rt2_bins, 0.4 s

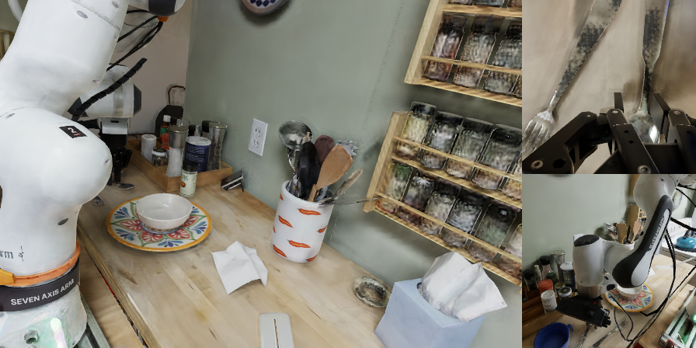R 282 439 22, -1 -2 -100, 90 43 -2, 32. Camera -86 -514 513, 68 63 -38, 72 -67 18

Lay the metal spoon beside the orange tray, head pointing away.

0 128 128 127 129 128 128 254
